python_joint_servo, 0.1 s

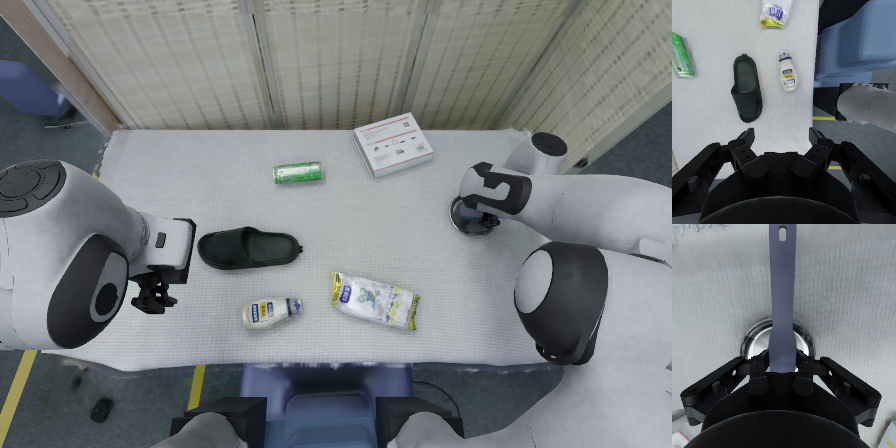R joints -18 32 -2 -114 -1 146 35, 570 -458 45, -2 -2 -100, -99 15 1, 32. L joints 0 -40 0 -155 1 113 45, 326 255 307, -2 1 -100, -100 0 2, 85. Camera 187 -24 903, 38 -2 -93, 0 -100 2
right.servo_j([-0.312, 0.561, -0.032, -1.988, -0.016, 2.544, 0.607])
right.gripper.move(0.032)
left.servo_j([0.008, -0.704, -0.002, -2.697, 0.009, 1.977, 0.785])
left.gripper.move(0.085)

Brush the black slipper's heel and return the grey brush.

right.servo_j([-0.338, 0.598, -0.008, -1.952, 0.011, 2.544, 0.571])
right.gripper.move(0.000)
